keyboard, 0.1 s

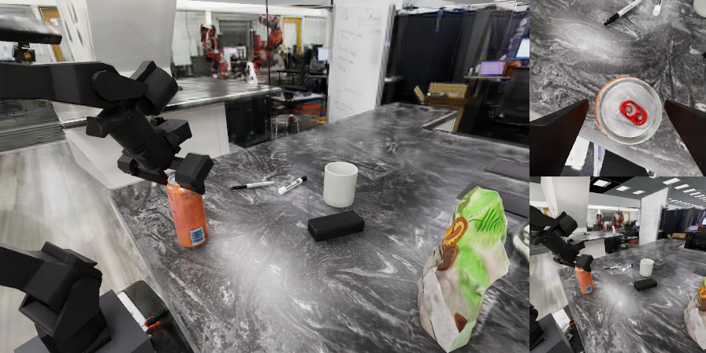R -174 248 462, 23 87 44, 89 -1 -45, 86. Camera 388, -2 45 89, 100 4 0

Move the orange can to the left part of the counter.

> f2 x1
